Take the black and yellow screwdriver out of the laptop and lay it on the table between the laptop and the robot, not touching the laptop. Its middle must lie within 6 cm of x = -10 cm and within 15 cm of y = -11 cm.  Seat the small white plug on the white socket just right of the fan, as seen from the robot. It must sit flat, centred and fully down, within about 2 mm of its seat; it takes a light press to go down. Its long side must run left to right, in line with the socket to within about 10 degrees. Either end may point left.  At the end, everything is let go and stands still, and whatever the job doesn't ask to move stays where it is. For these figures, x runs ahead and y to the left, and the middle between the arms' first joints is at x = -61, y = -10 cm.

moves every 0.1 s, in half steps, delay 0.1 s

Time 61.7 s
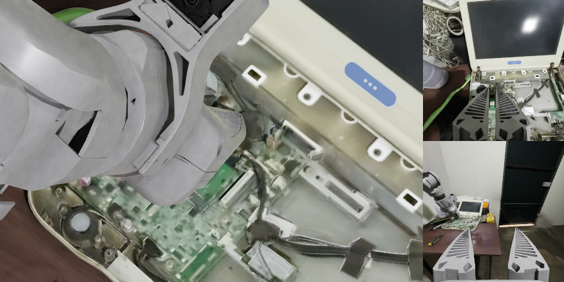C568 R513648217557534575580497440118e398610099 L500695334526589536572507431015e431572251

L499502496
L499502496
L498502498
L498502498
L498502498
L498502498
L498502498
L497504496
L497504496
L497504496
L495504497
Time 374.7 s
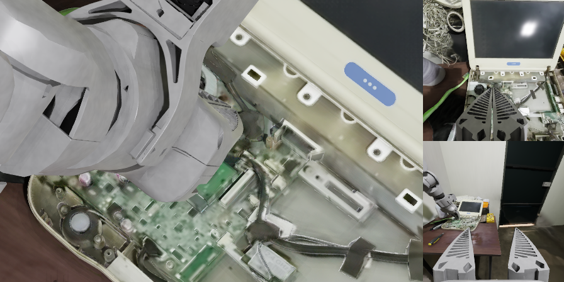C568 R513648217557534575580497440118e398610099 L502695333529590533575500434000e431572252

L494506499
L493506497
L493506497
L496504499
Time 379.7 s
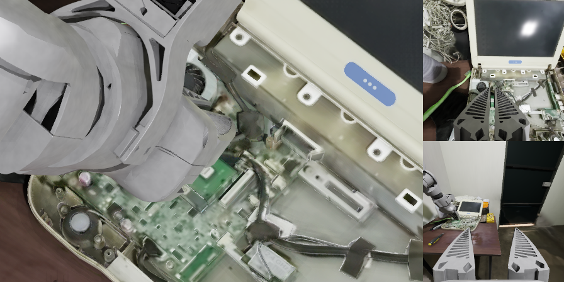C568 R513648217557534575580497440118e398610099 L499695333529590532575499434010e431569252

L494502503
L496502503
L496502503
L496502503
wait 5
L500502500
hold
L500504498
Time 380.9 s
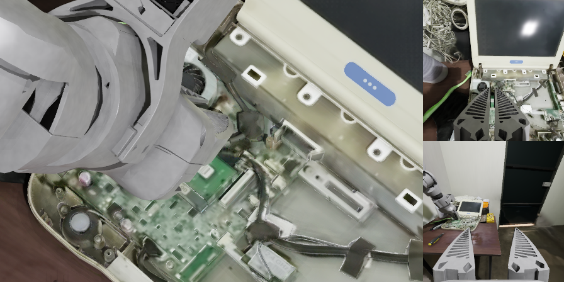C568 R513648217557534575580497440118e398610099 L499695333529590532575500434010e431570252

hold
L500504500
hold
hold
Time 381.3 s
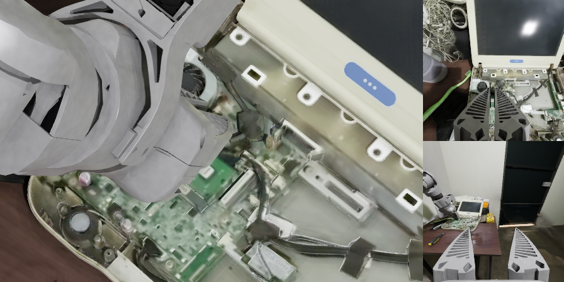C568 R513648217557534575580497440118e398610099 L499696333529590532575500434010e431570252

L500500502
hold
hold
L500500502
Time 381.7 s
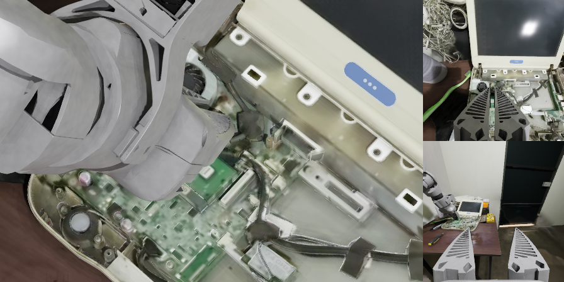C568 R513648217557534575580497440118e398610099 L499695333529590532575500434010e430570252

hold
hold
hold
hold
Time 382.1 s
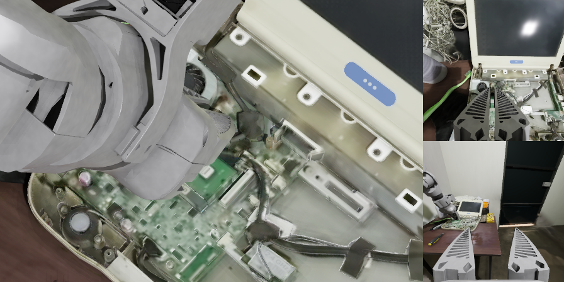C568 R513648217557534575580497440118e398610099 L499696333529590532575500434010e430571252

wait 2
L500500502
hold
L502500502
hold
L500502502
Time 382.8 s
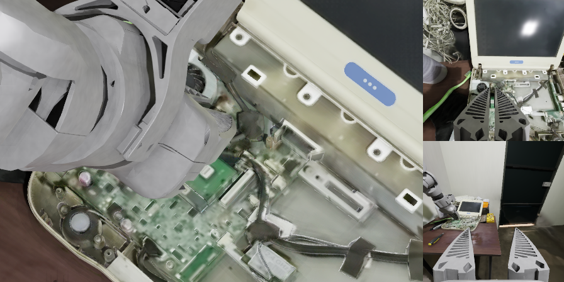C568 R513648217557534575580497440118e398610099 L499696334529590532575500434010e430571253

L500502502
L502500502
hold
L502500502
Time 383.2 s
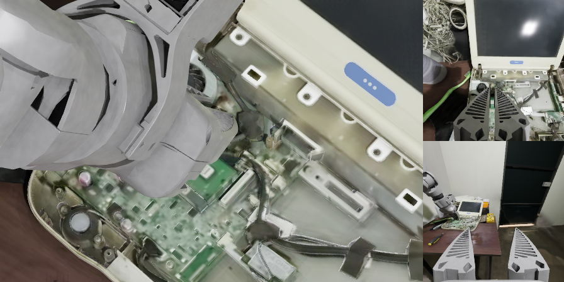C568 R513648217557534575580497440118e398610099 L500696334529590532575500434011e430572253

L503500504
L500500502
hold
hold
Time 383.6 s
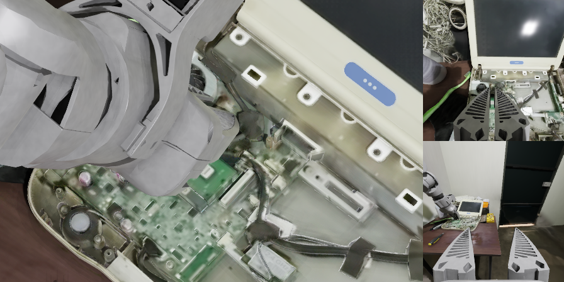C568 R513648217557534575580497440118e398610099 L500696334529590532575500434011e430572253

hold
hold
L502500502
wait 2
L503500504
L503500504
hold
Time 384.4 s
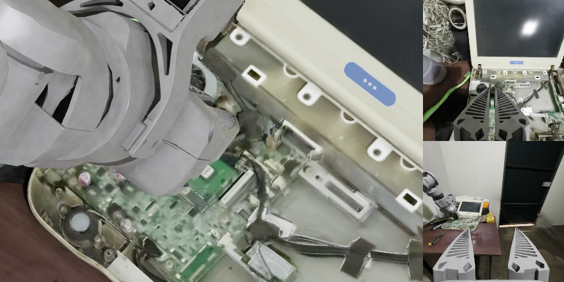C568 R513648217557534575580497440118e398610099 L500696334528590532575500434011e430572253

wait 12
L503500504
L503498504
L503498504
L503498504
L503498504e503508493
L503498506e503510493
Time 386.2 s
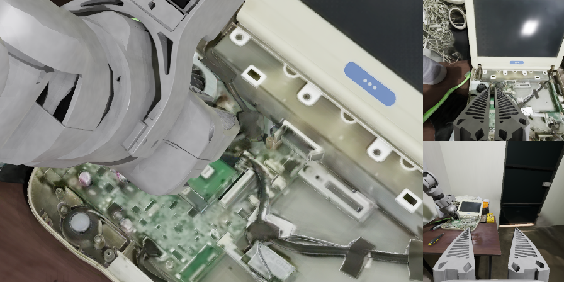C568 R513648217557534575580497440118e398610099 L500696335528590532575500434011e430573253

L505500495
L507502493
L505500495
L503500495
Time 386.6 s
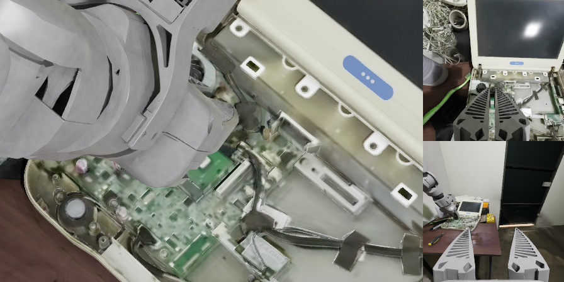C568 R513648217557534575580497440118e398610099 L500695335528590533575500434011e430574253

L503500495
L502500498
hold
hold
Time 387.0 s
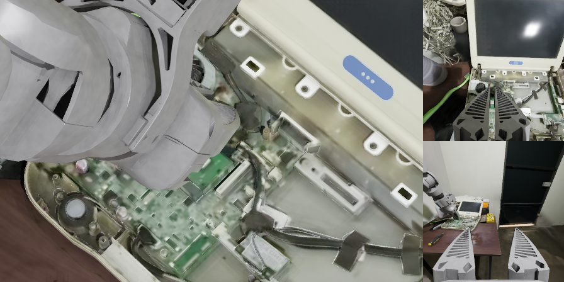C568 R513648217557534575580497440118e398610099 L500696335528590533575500434011e430574252

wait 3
L500498502
L502496502
L502496502
L501496504
L501496504
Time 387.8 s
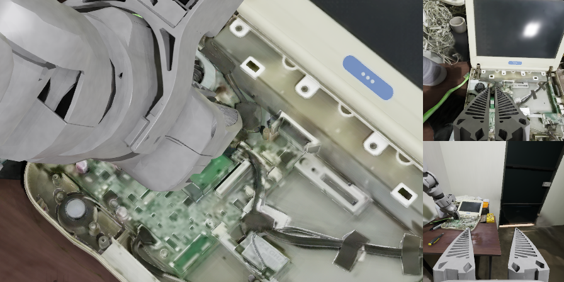C568 R513648217557534575580497440118e398610099 L500695335529590532575500434011e430574252

L499496504
L499496506
L499494506502500500500
L499492506
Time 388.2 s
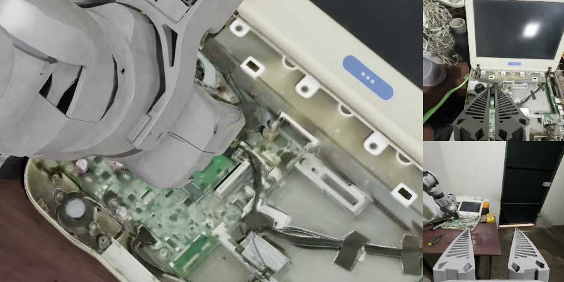C568 R513648217557534575580497440118e398610099 L500695335529590532575500434011e430574253

L503490507
L505488507
L503490507
L501492506
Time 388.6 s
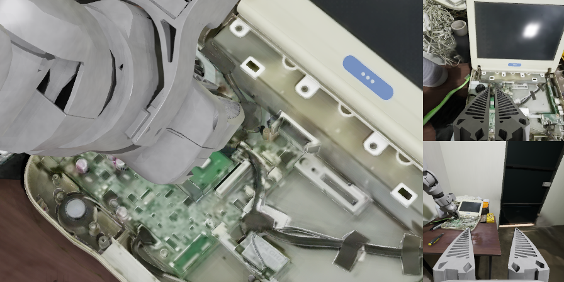C568 R513648217557534575580497440118e398610099 L501694335529590533575500434011e430573252

L501496504
L499498504
L499498504
L497498505
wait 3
L499500504502500500495
L499502506502500500495
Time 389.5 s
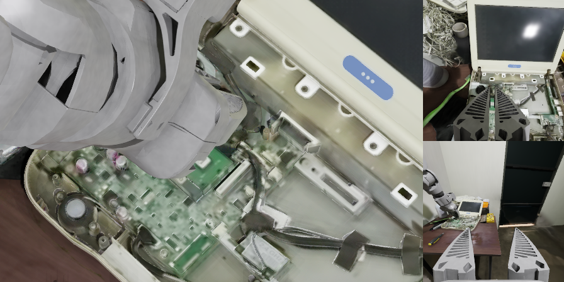C568 R513648217557534575580497440118e398610099 L501693336529590533575500434008e430573253

L503500506502502500496
L503500507
L501504506
L498506502502500500500
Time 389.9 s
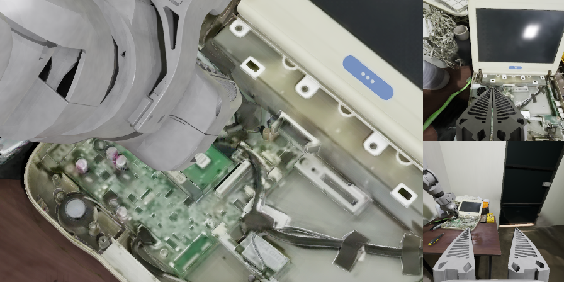C568 R513648217557534575580497440118e398610099 L501692337529589534575500434000e430573253

L496508503502500500504
L501502506
L503500506
L503502504
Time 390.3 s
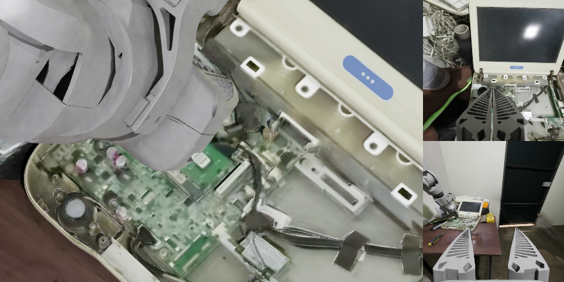C568 R513648217557534575580497440118e398610099 L501693338529589534575501434000e430574253

L500506502
L498508500
L496510499
L498510500502502502500
